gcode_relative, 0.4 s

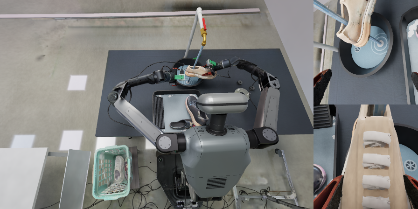R 561 -125 215, 10 78 -62, 99 -15 -3, 63. L 472 104 297, 41 -61 -68, -83 5 -55, 91. Camera -67 288 1166, 36 -2 -93, -6 -100 0

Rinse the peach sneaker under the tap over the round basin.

T1 G91 G1 X0.9 Y0.0 Z0.3 A0.0 B0.0 C0.0 S22.4
T2 G91 G1 X0.0 Y0.0 Z0.0 A0.0 B0.0 C0.0 S91.1
